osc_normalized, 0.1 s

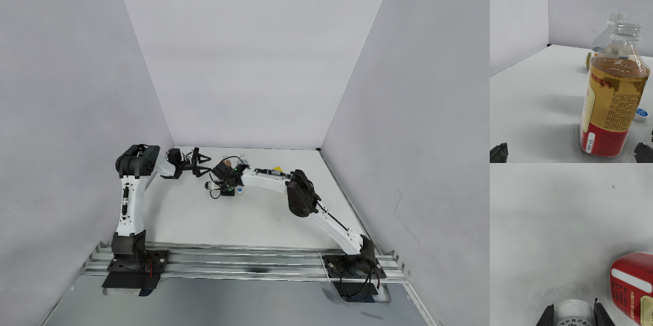R 340 117 39, 45 27 -85, 88 3 47, 28. L 471 226 99, 22 -97 -6, -97 -22 6, 102. Camera -174 13 676, 75 0 -66, 2 -100 1

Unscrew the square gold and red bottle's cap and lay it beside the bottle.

[0.004, 0.014, -0.018, 0.005, 0.001, 0.000, 1.00, 0.000, 0.000, 0.000, 0.000, 0.000, 0.000, -0.99]
